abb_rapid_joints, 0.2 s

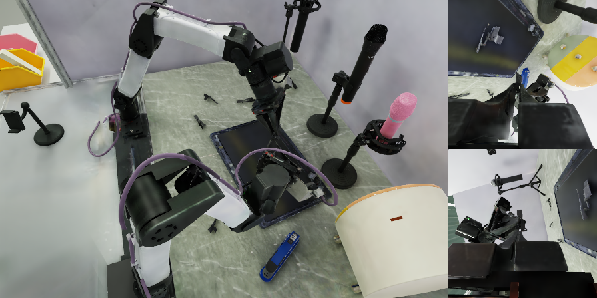R joints 14 102 38 57 -33 99, 387 -80 167, 67 74 -11, -23 7 -97, 1. L joints -33 120 109 -47 10 -85, 410 -34 167, 36 -44 -82, 65 -52 56, 9. Camera 118 -482 741, 19 59 -79, 96 -29 1
T_ROB_R: MoveAbsJ [14.4,102.3,37.8,57.0,-33.5,98.6], vmax, fine, tool0;
T_ROB_R: g_MoveTo 1.3;
T_ROB_L: MoveAbsJ [-33.4,120.0,109.2,-46.5,9.9,-84.6], vmax, fine, tool0;
T_ROB_L: g_MoveTo 9.0;

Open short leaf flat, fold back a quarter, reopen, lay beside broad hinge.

T_ROB_R: MoveAbsJ [14.7,101.5,38.3,54.4,-33.4,84.0], vmax, fine, tool0;
T_ROB_R: g_MoveTo 0.0;
T_ROB_L: MoveAbsJ [-33.4,120.0,109.5,-46.6,9.8,-84.2], vmax, fine, tool0;
T_ROB_L: g_MoveTo 0.0;
